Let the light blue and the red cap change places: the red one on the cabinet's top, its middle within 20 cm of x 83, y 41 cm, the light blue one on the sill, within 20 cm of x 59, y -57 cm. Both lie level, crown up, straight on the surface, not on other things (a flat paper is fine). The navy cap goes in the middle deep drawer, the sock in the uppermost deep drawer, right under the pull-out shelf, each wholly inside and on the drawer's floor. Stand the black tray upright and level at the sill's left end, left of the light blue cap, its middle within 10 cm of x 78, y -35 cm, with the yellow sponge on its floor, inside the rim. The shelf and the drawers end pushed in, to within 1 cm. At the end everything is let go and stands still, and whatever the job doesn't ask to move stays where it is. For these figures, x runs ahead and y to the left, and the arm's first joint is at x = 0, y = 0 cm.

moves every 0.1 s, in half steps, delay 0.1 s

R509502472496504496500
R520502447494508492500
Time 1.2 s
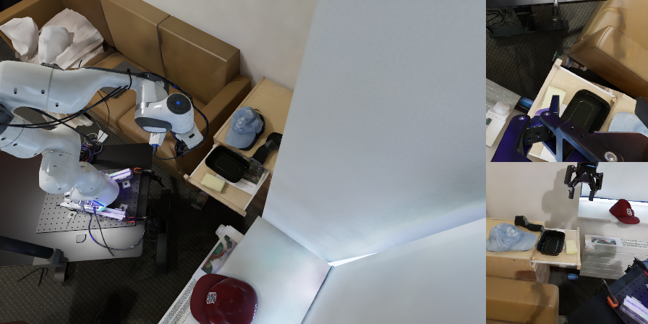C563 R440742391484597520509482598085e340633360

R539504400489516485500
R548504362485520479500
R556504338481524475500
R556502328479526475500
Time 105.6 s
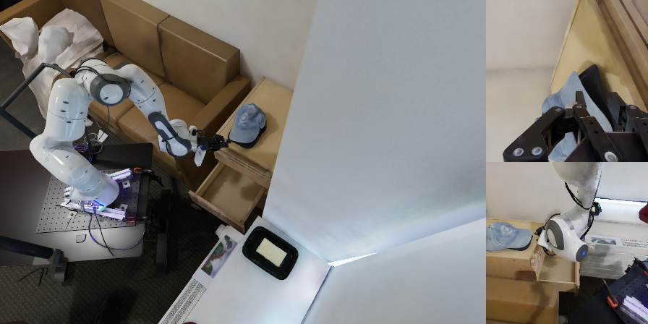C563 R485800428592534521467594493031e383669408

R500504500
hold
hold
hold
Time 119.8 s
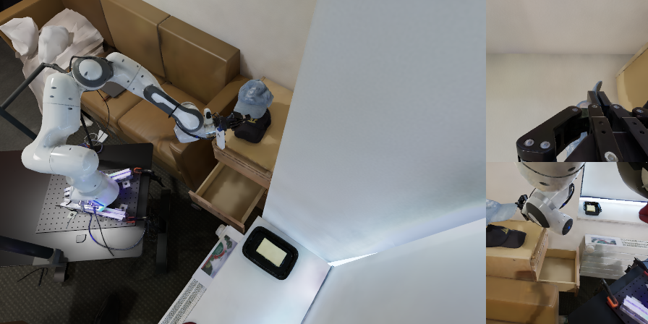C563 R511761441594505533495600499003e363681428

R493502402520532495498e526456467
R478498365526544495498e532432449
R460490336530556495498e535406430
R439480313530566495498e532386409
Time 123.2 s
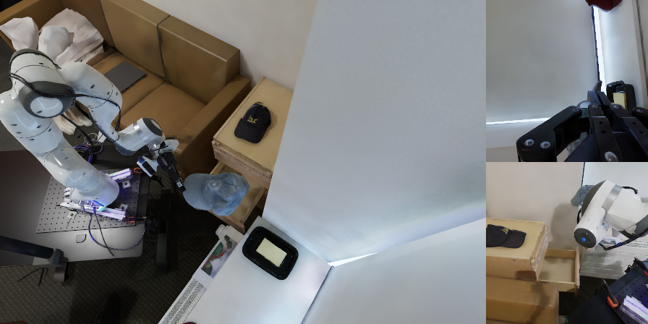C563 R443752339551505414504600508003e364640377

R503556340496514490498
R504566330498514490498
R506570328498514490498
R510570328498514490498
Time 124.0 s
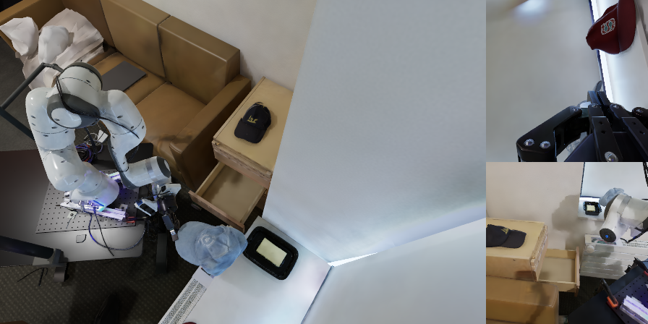C563 R439763293535499406513599504003e385650376

R560582327496504492498
R574584327496498492498
R586586338496492494498
R593586346496490494498
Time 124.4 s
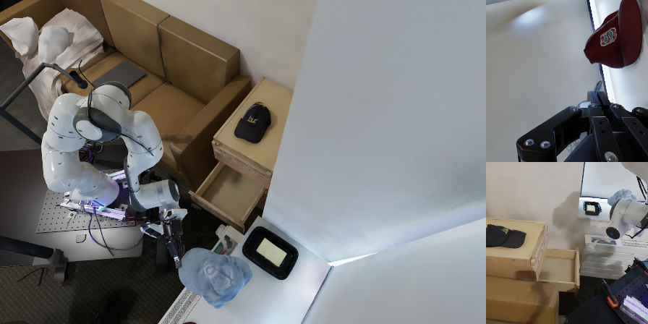C563 R445772266529495405518598501003e401665370

R588586368496490496498
R583586386496490496498
R568588413498490496498
R555590436500490498498
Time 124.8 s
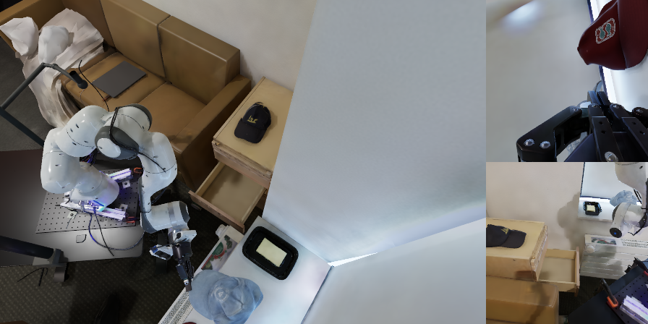C563 R454779251530492405520598498003e410678364

R542592456502490498498
R533590470502492500498
R525580477504492500498
R519570481504494500498
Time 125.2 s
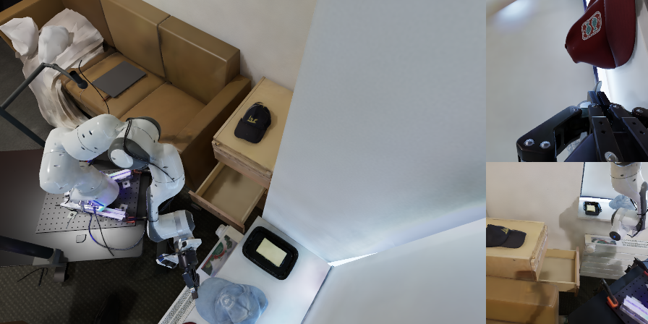C563 R459789246532491406520598498003e415689361

R513556483
R509546484
R507536486504498498528
R505530486504498498528
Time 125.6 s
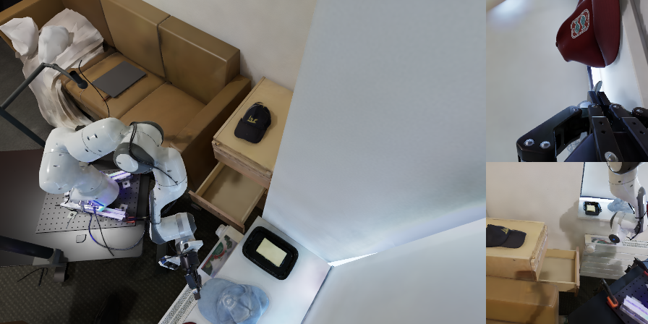C563 R460793245533492406520598498003e417693360

R505528486502498498527
R503526486502498498524
R503528488502498498514
R501526488502498500505
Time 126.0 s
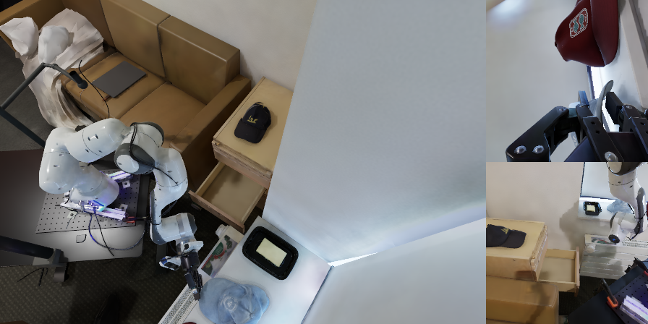C563 R460793244533491406521598498031e417694359

R502522492
R502512496
R504504500
R504498500
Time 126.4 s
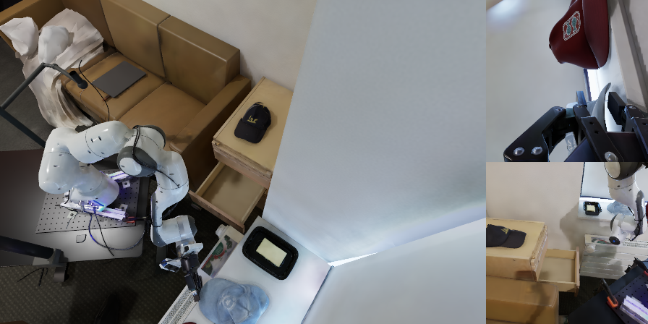C563 R460796243534492406521598499030e418697359

R502496502
R500496500
R500496500
R500496500
R500496500
R500496500
R498496500
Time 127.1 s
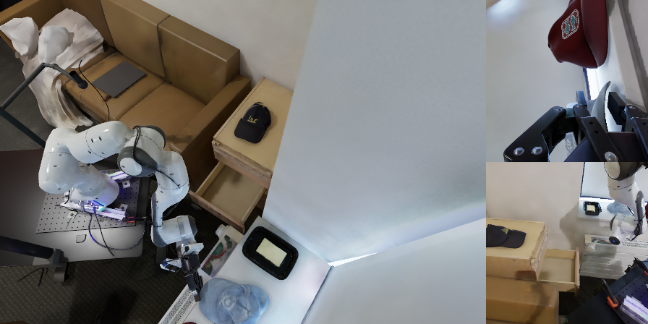C563 R460797243534492406521598499030e418697359

R498496500
R498496502
R498496502
R498496502
R481496519
R462496534
R456488542502500502500
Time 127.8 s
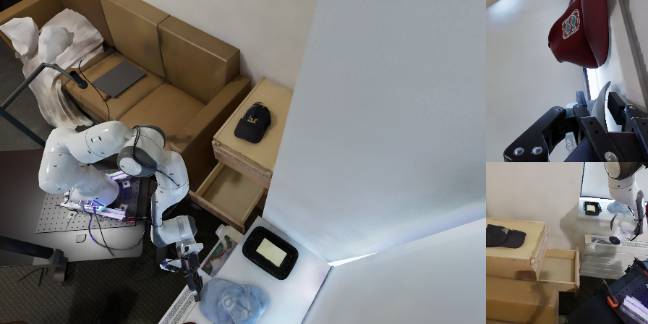C563 R459796244534493406520598499030e417696359

R458478548502498504500
R466446544505496514500
R472418537507494524500
R478400543510492535500
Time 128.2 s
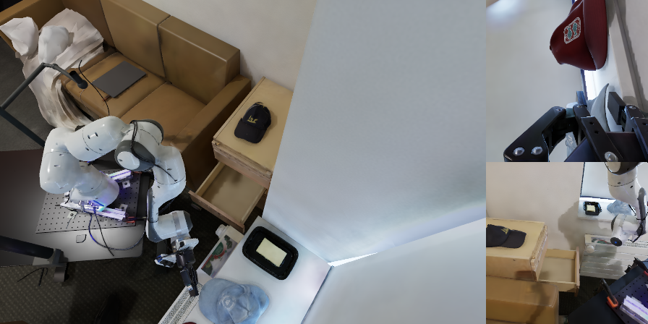C563 R455794249536496407516599502030e416691362

R482396553512494539500
R496412594513490531500
R508430629513484523500
R521452661513480515495
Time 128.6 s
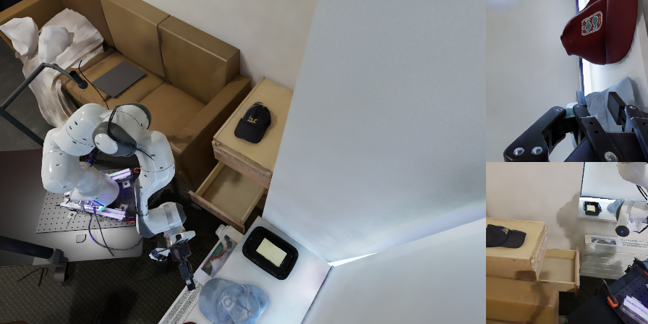C563 R455782255540507409499600507030e407673366

R528466677513478513495
R534472682512478511493
R536474680512480511500
R534474676512482511495
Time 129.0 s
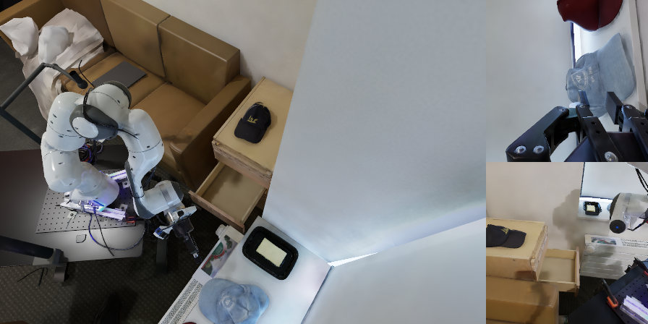C563 R462778285552518417491598515023e395658373

R532474672512484511500
R534476670512484511495
R534480668510484508500
R538488666510482508495
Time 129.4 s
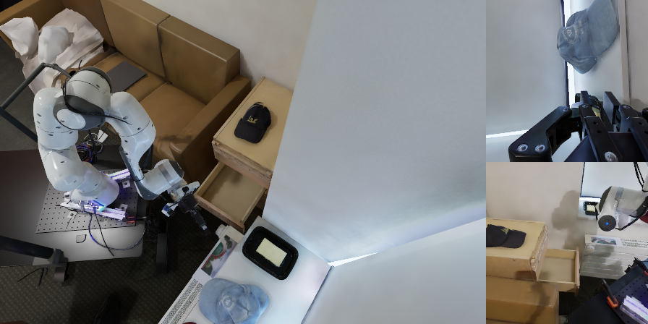C563 R469776312561526425484597521018e386651377

R540496664510482510500
R545504662508476510500
R553508663504472510500
R561516661502468510500
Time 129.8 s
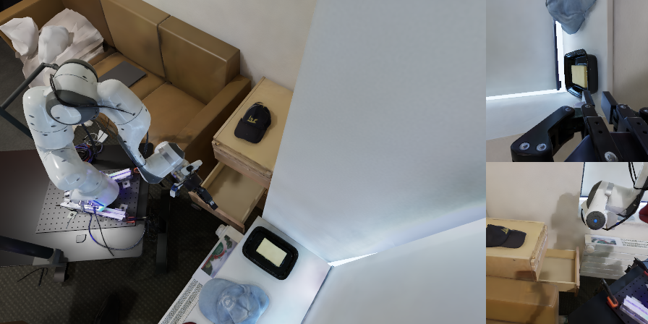C563 R476776338569533436477594524015e380648379

R567524661500466510500
R573532662500464510500
R577542662500460510500
R581552662500460510500
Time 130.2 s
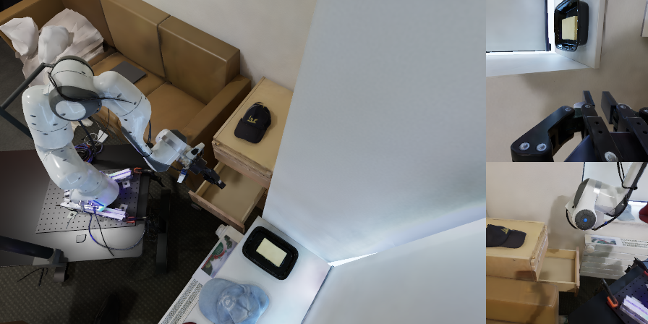C563 R484778363579539452468592521015e380649383

R583558662500460510500
R584562664498460510500
R584566666498460510500
R586568668500460510500
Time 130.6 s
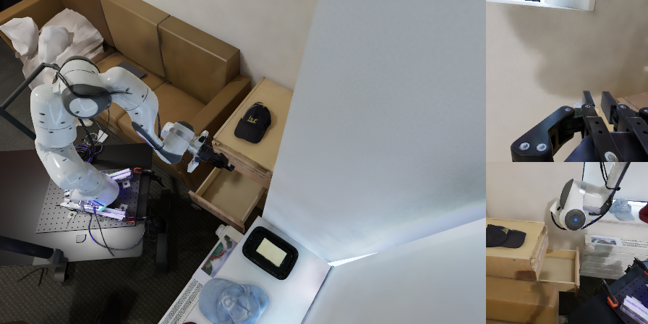C563 R492782384584543468460590516015e383653388

R586570670500460510500
R584572664500460510500
R583574658500460510500
R578580636502462510500
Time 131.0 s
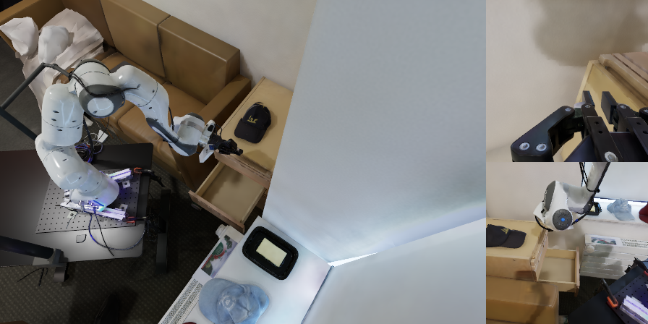C563 R503788411587548489453588507015e389662393

R573584615502464510500
R568592593501464512489
R562598579501464514489
R553592561501470514487
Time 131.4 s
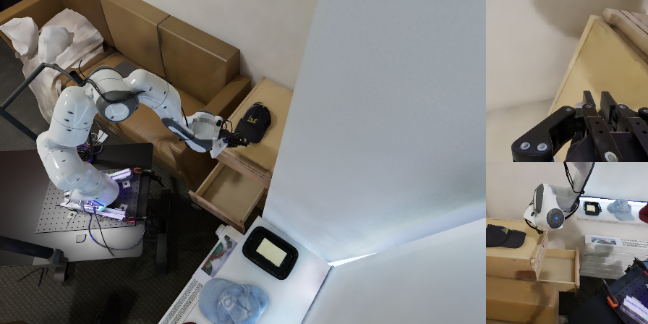C563 R511794424586551504449586497009e395670395

R544584548503476512500
R530566537504486508500
R520550533504492506500
R511538531506496504500
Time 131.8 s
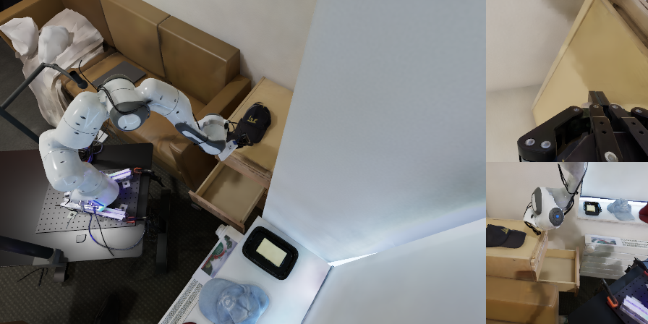C563 R516802427582556513445583489000e402678393

R507532528506498502500
R503530526
R503530522
R503528518
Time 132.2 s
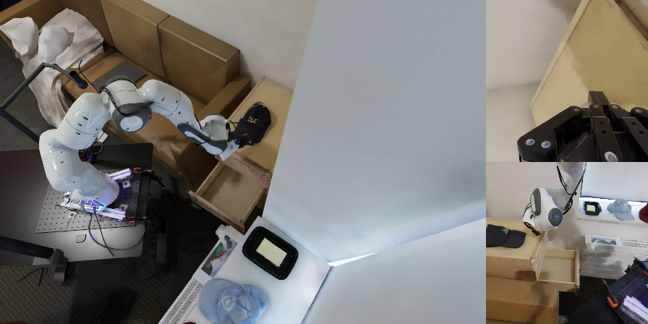C563 R516803429582556515445583489000e403680393

R504520510
R504510504
hold
R502494500
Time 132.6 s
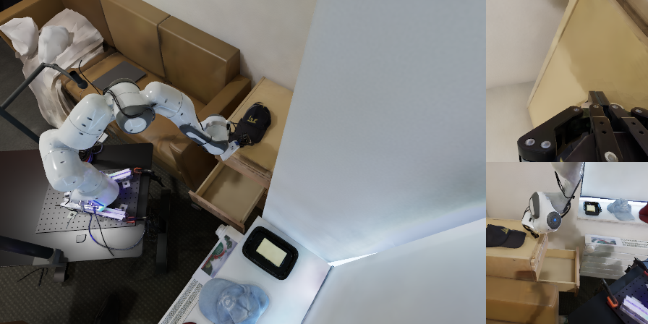C563 R517807431581556515444583491000e404683394

R498494498
R498494498
R496496498
R496496498
R496496500
R496496500
R496496500
R496496498
R512508501
R530522503
R542536506
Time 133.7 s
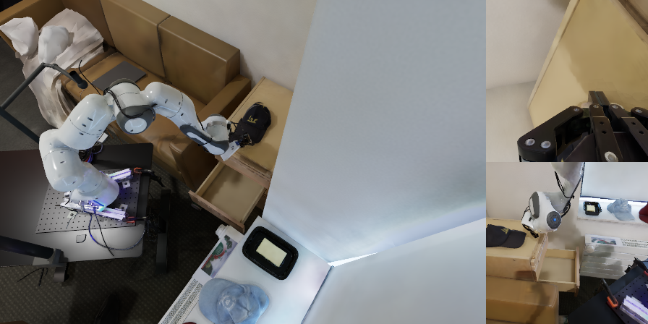C563 R518806431581556516444583491000e405684394

R552550508
R535558512
R519560513498498500500
R493548520498496500500e514534495
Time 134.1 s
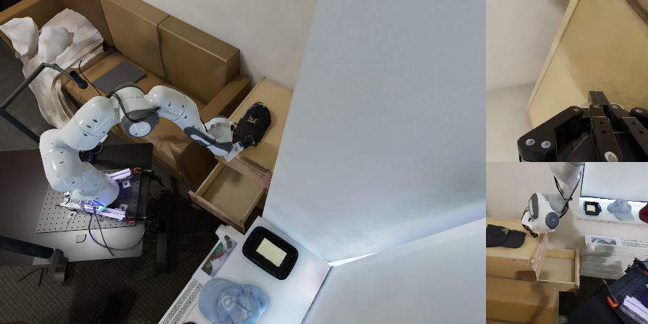C563 R522811431581556516444583491000e407689393

R477532525498494500500e506512494
R469516527498492498500
R463508522496492496500
R455502518496492496500
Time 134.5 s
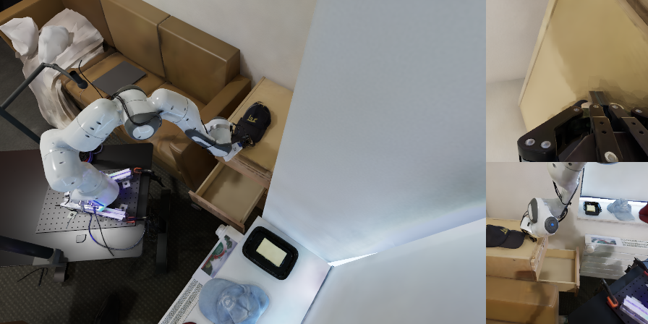C563 R518815435580558518443582490000e408690393

R447498518496492496500
R441498517496492496500
R437496517498492496500
R436492507498496496500e484456493
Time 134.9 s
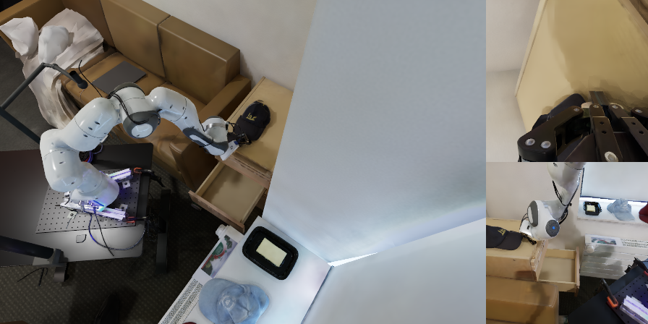C563 R512815439579557522444582487000e406687394

R436488495e482450489
R431478487498498496514
R425470482498498494508
R418462490498496490523
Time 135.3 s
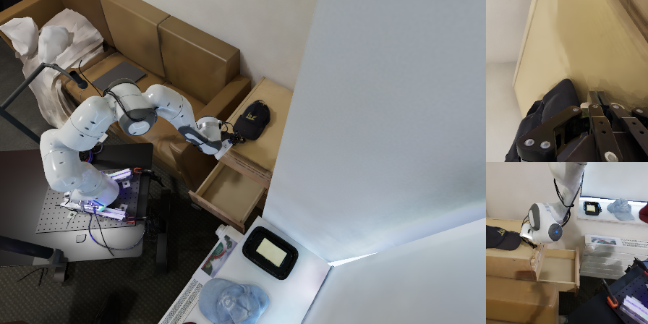C563 R503814441579557523445582486011e404682393

R416462500500498490514
R430466503500498490515
R440466505500498490520
R450468504503500488514
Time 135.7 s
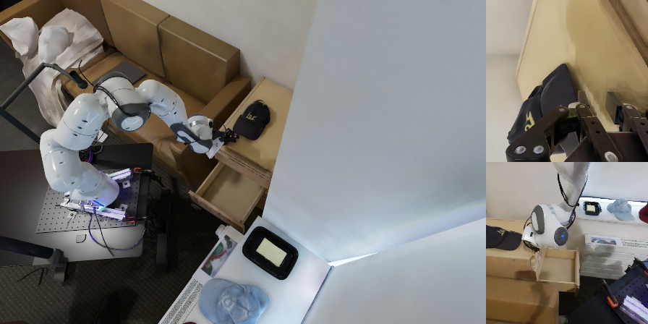C563 R494811442580555525447583485026e401676393

R458470500502500490513
R462474498502500490500
R470478497500502492500
R474480497500502492507
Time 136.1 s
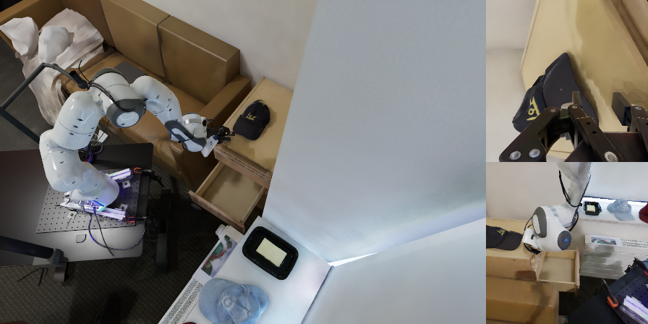C563 R488808444581552527450585485040e398672394

R476482497500502492507
R478482497500502492506
R478482497500502494500
R482484495500504494500
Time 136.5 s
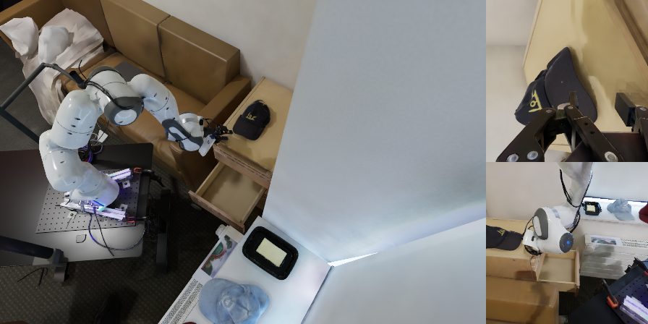C563 R485807445581551528451586484047e396670394

R488486491500504494500
R492488490500504494500
R495490488500504496500
R496490490500504496500
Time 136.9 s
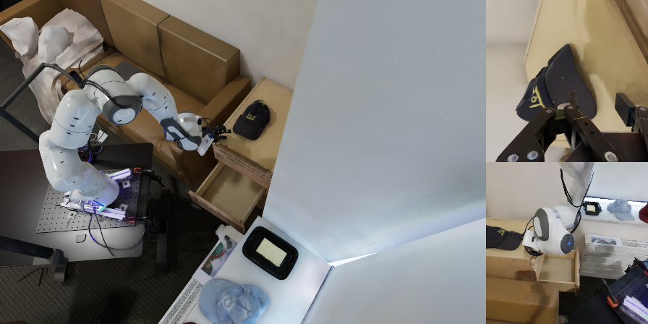C563 R484806445581551528452586484047e395669394

R496490490500504496500
R498492492500504496500
R498496492
R500498494
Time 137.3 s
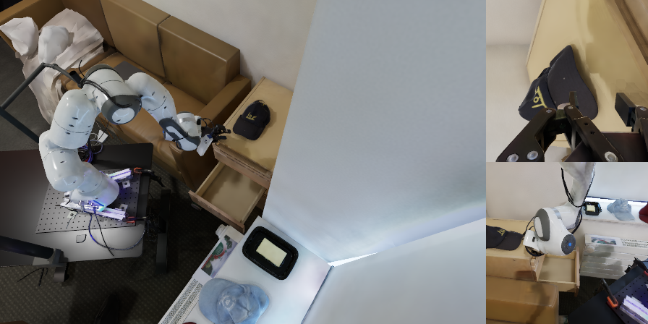C563 R483805445582549528453587485047e395668394

R500500496
hold
hold
hold
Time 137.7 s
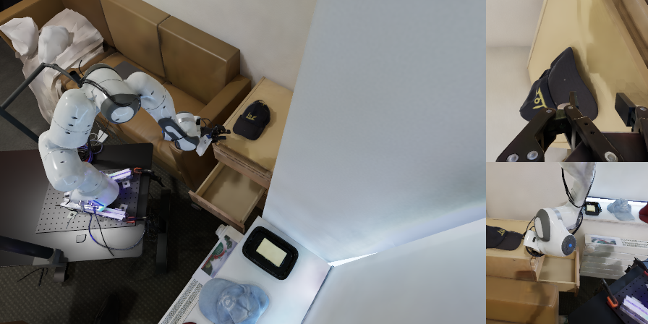C563 R483805444583549527453587485047e394668394

hold
R524502499
R548504498
R572506497
R590512500
R594524502500496504500
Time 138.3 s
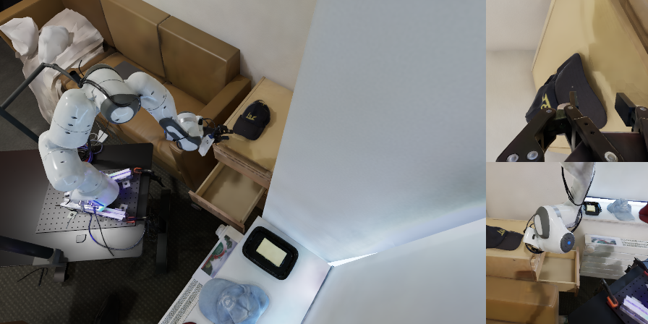C563 R490802443584547526455588487047e396669394

R588532504500494506500
R572536505500494506500
R560540509500494506500
R551540512500494506500
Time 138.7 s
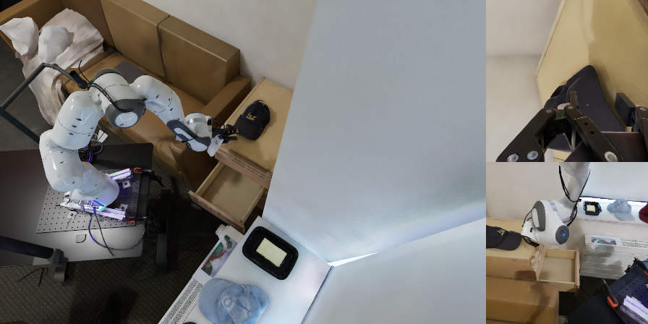C563 R500802442584547526455588487047e399673393

R539538512500494504500
R535540514498494504500
R530542511498494504500
R528542511498494506500
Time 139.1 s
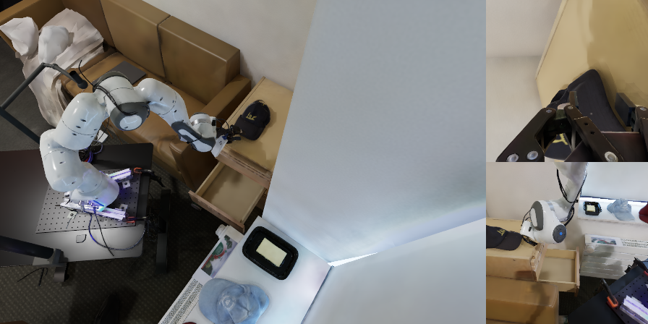C563 R504804443584547526455588487047e401676393

R524538509498494506500
R522536509498494504500
R520536507498494504500
R516538505498494504500
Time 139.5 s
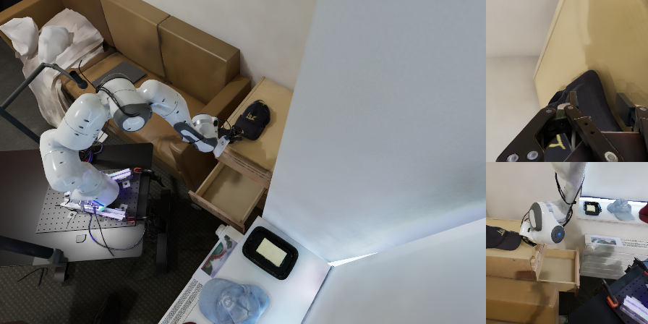C563 R505806443584547526455588487047e402678394

R514540505498494504500
R514536505498494504500
R514532505500494504500
R514526505500494504500
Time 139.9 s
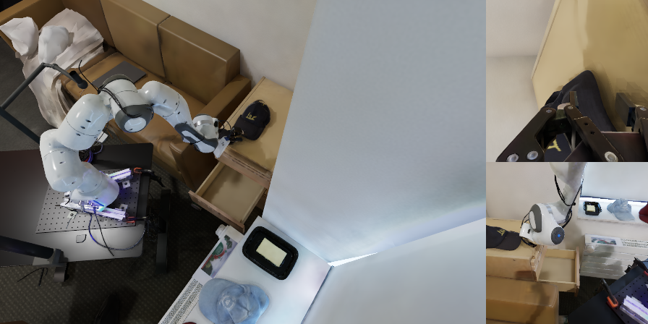C563 R505808443584548526454588486047e403680394

R514524505500496504500
R512522505
R512524505
R510522504
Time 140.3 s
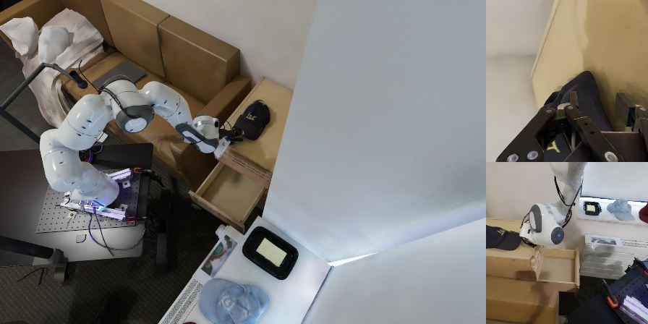C563 R506809443583548527454588486047e403681394

R508516502
R504510504
R498508502
R496508502
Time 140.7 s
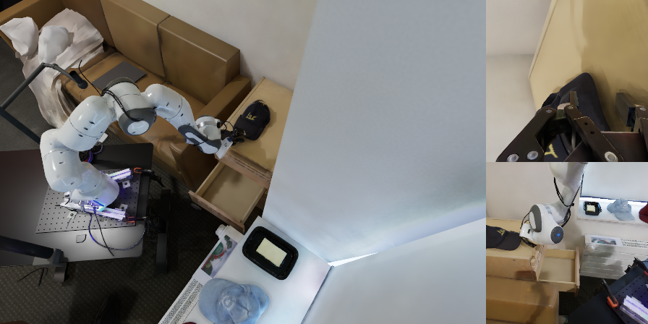C563 R508810444583548528454587486047e404683393

R494508502
R494508500
R494508500
R494508500
R494508500
R494508500
R494508500
R496504500
R500500500
R510500502
R518500507
R518500505
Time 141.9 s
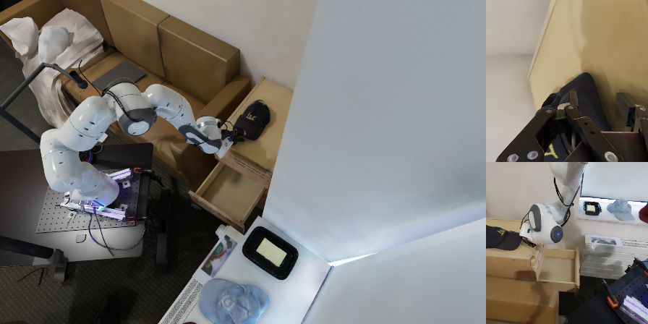C563 R508810444582549528453587486047e405683393

R522500505
R522500503
R524500503
R526500503
